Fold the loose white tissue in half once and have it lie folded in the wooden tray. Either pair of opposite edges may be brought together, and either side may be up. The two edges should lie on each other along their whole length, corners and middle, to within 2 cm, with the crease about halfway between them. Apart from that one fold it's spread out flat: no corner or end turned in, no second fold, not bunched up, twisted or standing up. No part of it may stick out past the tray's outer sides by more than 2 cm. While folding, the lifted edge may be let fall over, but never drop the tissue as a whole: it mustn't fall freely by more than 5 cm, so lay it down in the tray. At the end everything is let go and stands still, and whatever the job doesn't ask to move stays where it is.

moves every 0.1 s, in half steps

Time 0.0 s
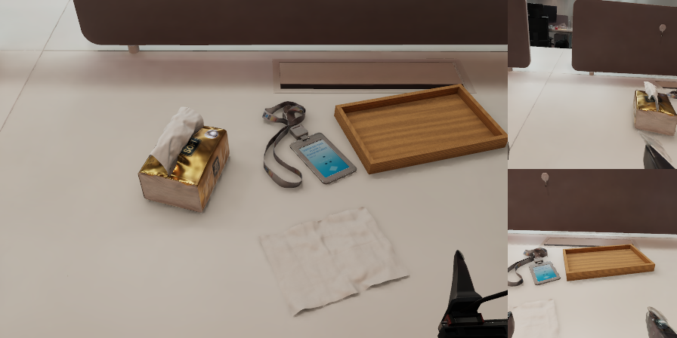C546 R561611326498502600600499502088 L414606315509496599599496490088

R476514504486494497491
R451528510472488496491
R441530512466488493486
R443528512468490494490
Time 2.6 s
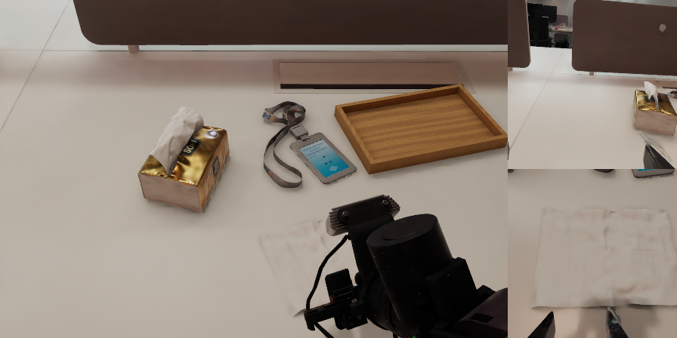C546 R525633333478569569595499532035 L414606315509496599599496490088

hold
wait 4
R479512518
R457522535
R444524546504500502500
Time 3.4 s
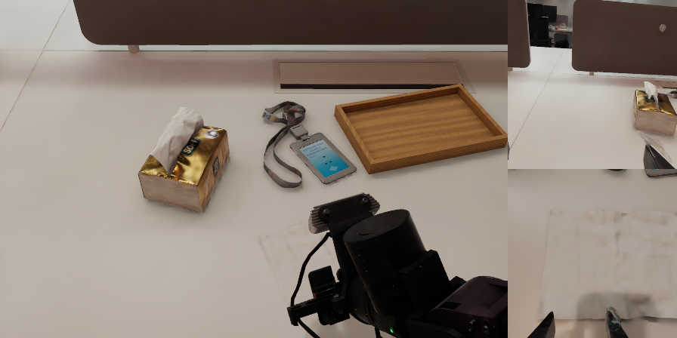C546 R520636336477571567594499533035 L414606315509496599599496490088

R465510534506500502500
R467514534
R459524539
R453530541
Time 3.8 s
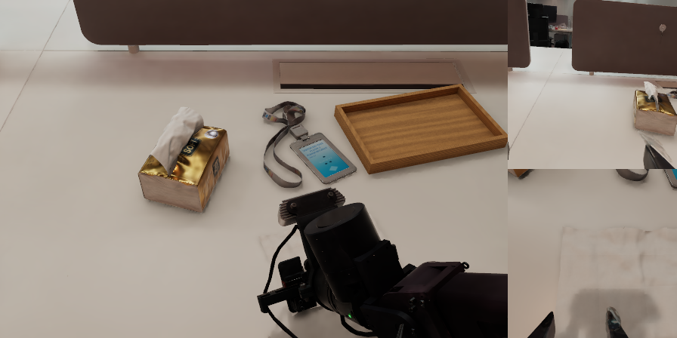C546 R512641343477570567594499534035 L414606315509496599599496490088

R461526535
R470524530
R478522524
R483518519
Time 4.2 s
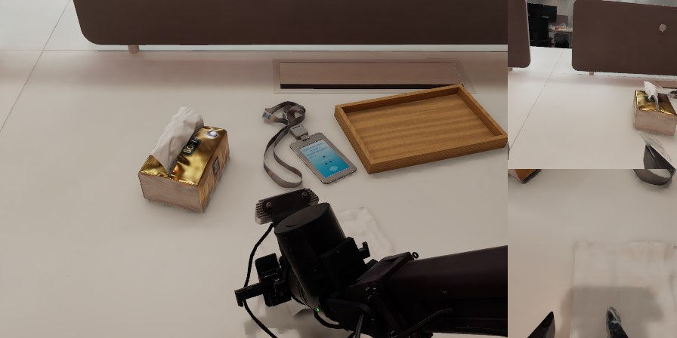C546 R506646347477570568594499534035 L414606315509496599599496490088

R491508513
R493508510
R495510510
R495514508
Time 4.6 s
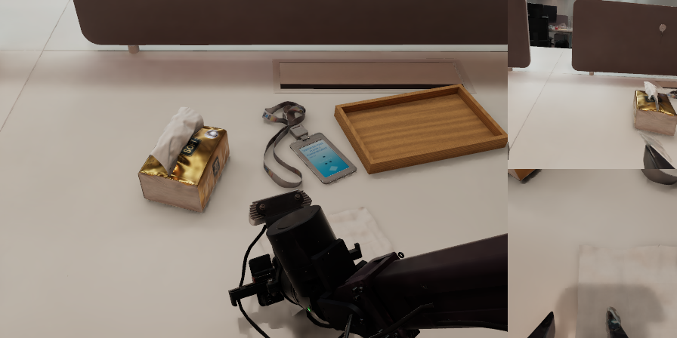C546 R504649349477570568594499533035 L414606315509496599599496490088

R495512508
R495510510
R497508508
R500506506
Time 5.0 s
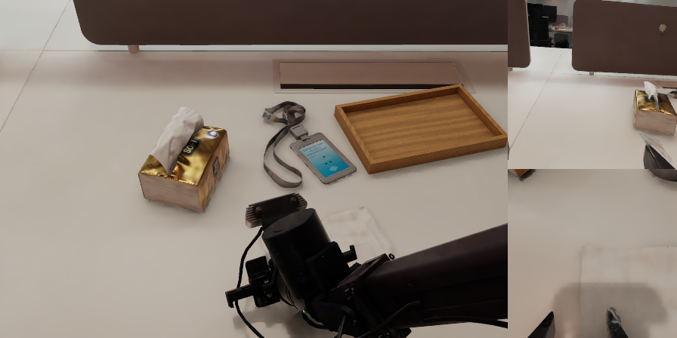C546 R503651350476569568594499533035 L414606315509496599599496490088

R502506504
R502504502502500500466
R502502502502500500466
R504502500502500500481
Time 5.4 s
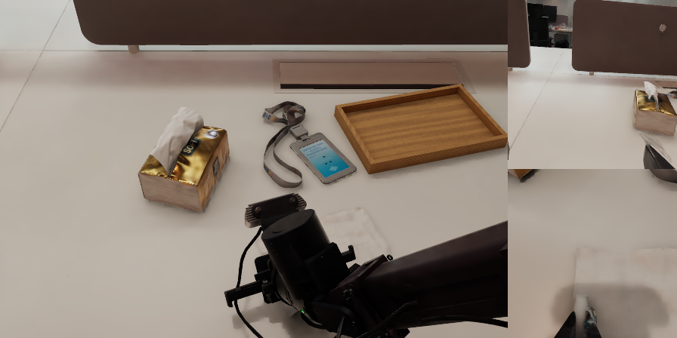C546 R503651350476569568594500533007 L414607315509496599599496490088

R504504500500500500493
R504504500500500498493
R502502500500500500493
hold
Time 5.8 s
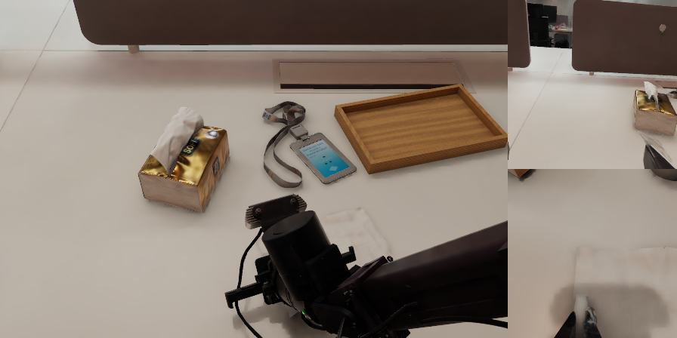C546 R503651350476569569594500533007 L414607315509496599599496490088

hold
hold
hold
R504482500
R508466503
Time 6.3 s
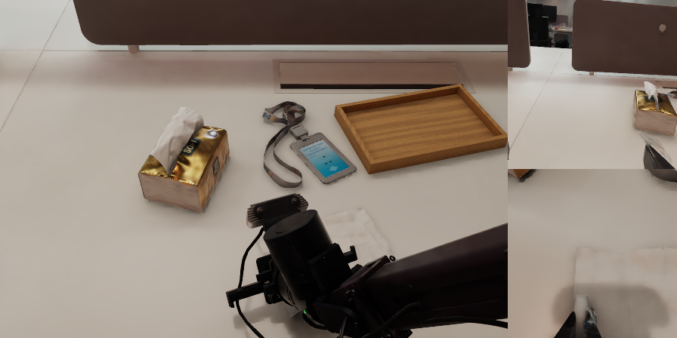C546 R503651350476569568594500533007 L414607315509496599599496490088

R521440508
R531424510
R551422518
R563434519
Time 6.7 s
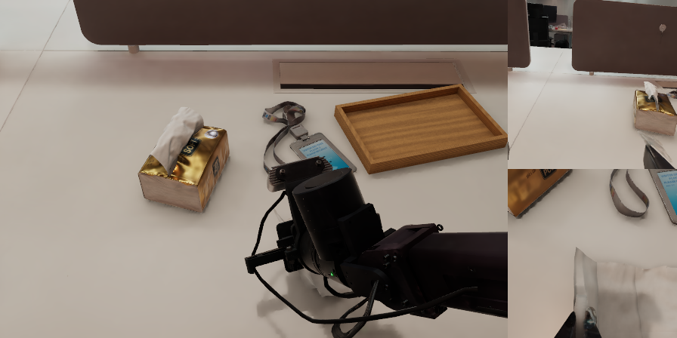C546 R511636354476568570595501532007 L414607315509496599599496490088

R569458519
R567474519
R553486516
R551502518
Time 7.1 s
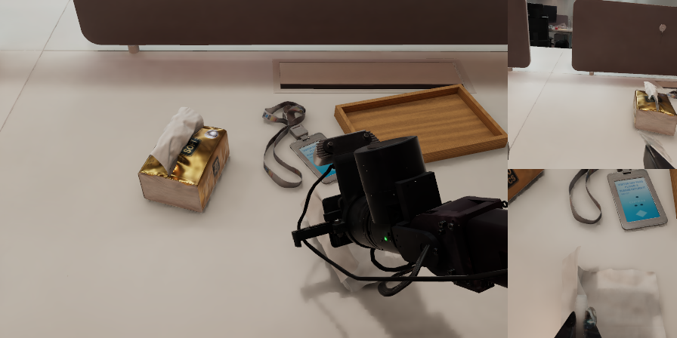C546 R524632358477569569595500531007 L414607315509496599599496490088

R555516522
R545520517
R537532515
R537544517
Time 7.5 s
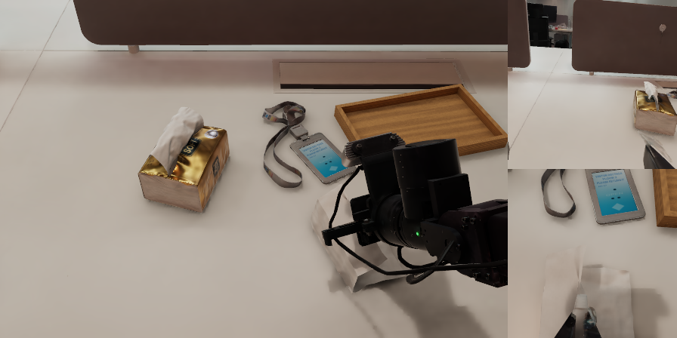C546 R534637361477569568595500532007 L414607315509496599599496490088

R527534512
R533518516
R540510523
R541512519
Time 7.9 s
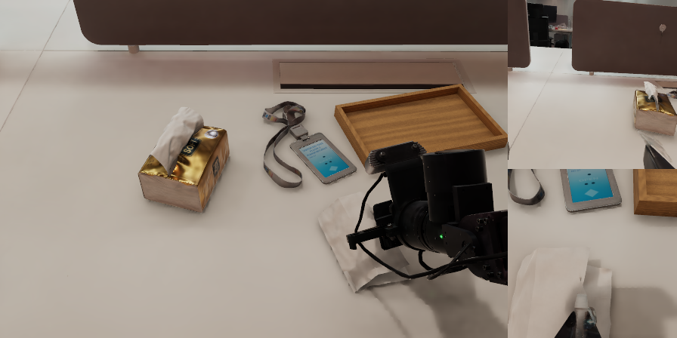C546 R542642364477569568595501531007 L414607315509496599599496490088

R529512514
R523512514
R523512514
R517508511
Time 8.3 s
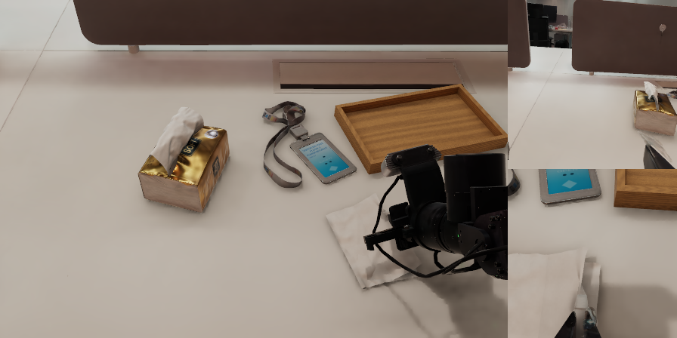C546 R548646366477569568595501532007 L414607315509496599599496490088

R509508509
R505508508
R504508506
R504510506
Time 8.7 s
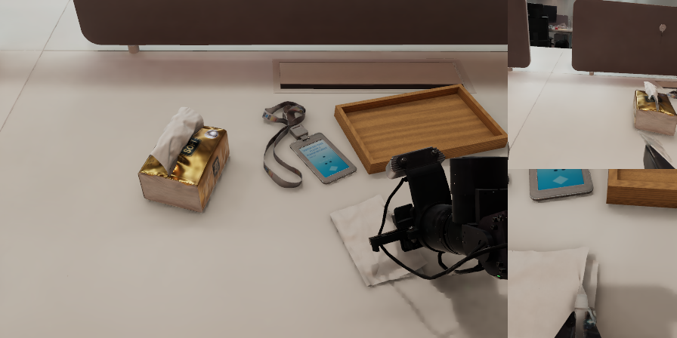C546 R550648367476569568595500532007 L414607315509496599599496490088

R504510504
R504512502
R502506502
R498502500500498500525
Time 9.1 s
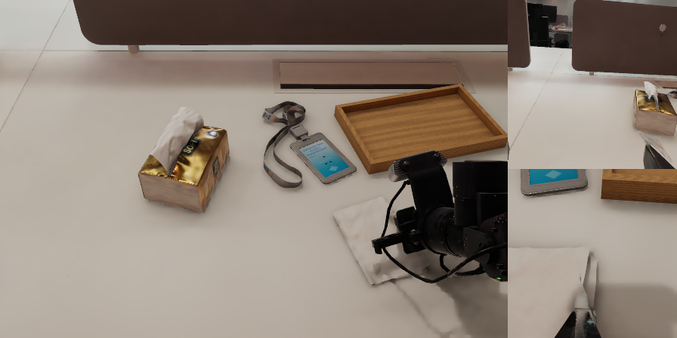C546 R551650368476569568595500532010 L414607315509496599599496490088

R496498500502498500525
R496500500502498500518
R498500500
hold
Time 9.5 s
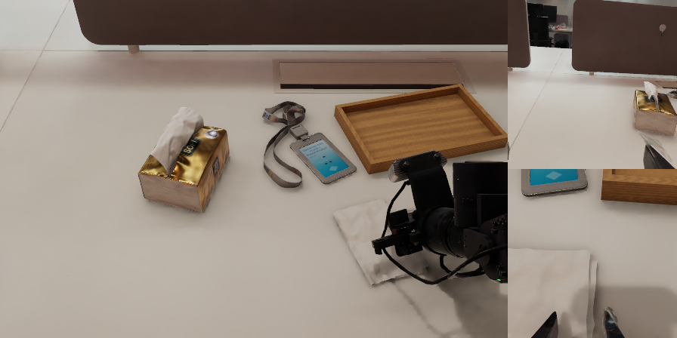C546 R551650368476569569595500532031 L414607315509496599599496490088

hold
hold
hold
hold
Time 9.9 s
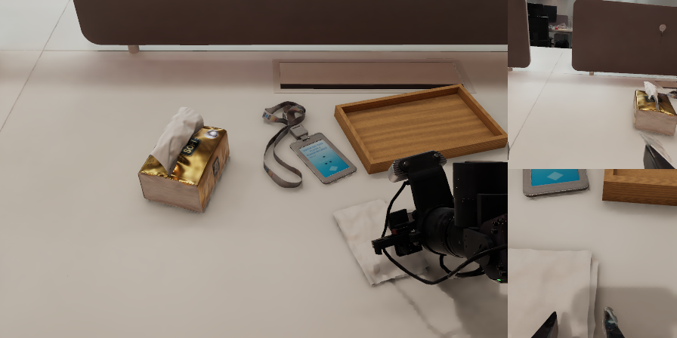C546 R550649368476568569594500533031 L414607315509496599599496490088

hold
hold
hold
hold
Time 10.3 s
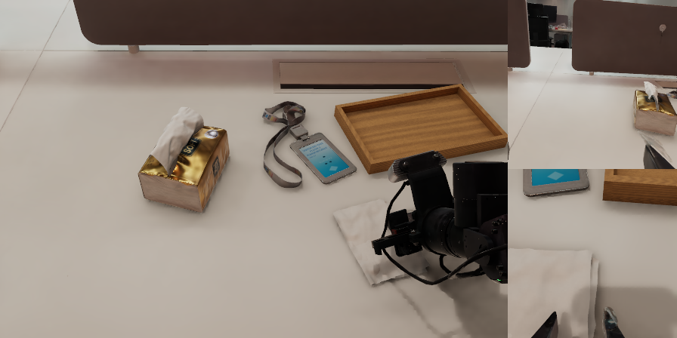C546 R550650368476568569594500533031 L414607315509496599599496490088

hold
R502506502500508500500
R502514502500514500500
R504514502500514500500
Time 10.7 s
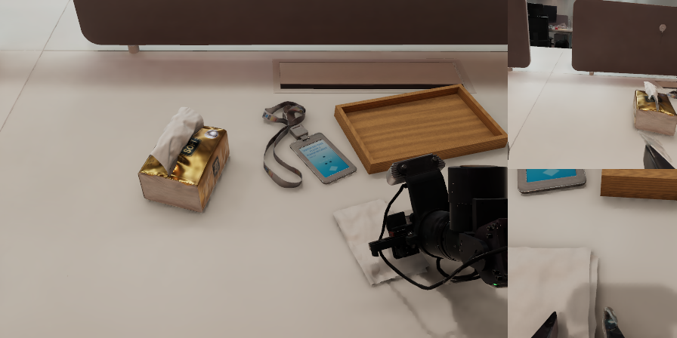C546 R550651367478569570595500530031 L414607315509496599599496490088

R504510502500508500500
R504502502500504500469
R504502500498504500469
R504504498498504498484
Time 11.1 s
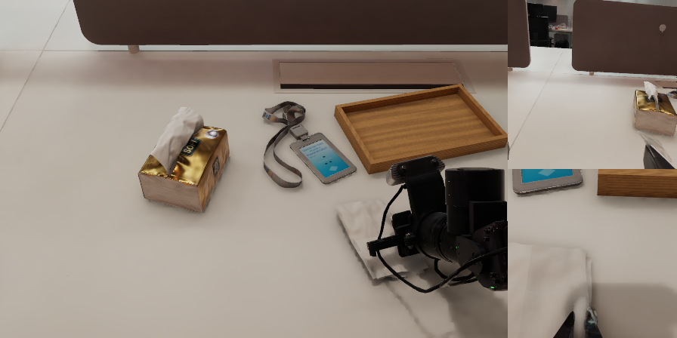C546 R550652368479568570596500528008 L414607315509496599599496490088

R504504498498504498493
R504502498498502500493
R504502498498502500493
R502480498
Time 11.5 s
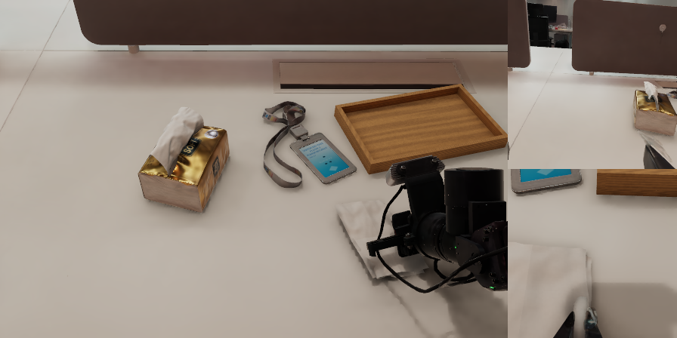C546 R551652368480569570596500528008 L414607315509496599599496490088

R500458498
R494424500
R490406499
R488400501
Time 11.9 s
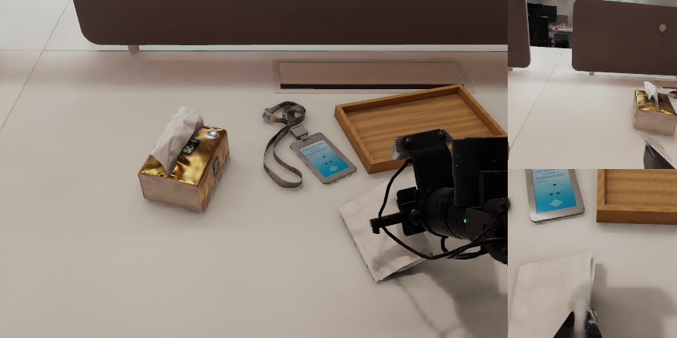C546 R550640368481568570596499527008 L414607315509496599599496490088

R492404503
R495422518
R498436532
R498468522
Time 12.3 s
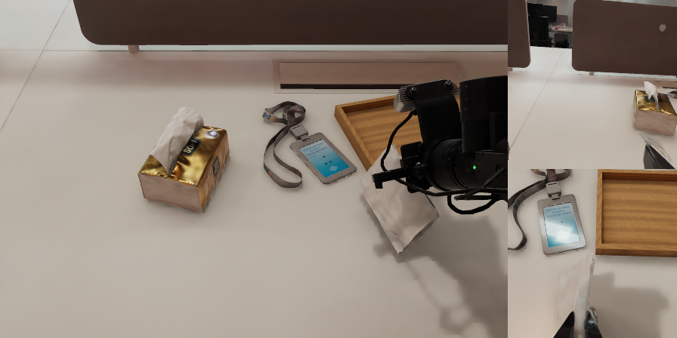C546 R549623372481568570596499527008 L414607315509496599599496490088

R502490506
hold
R500496502
R500494504
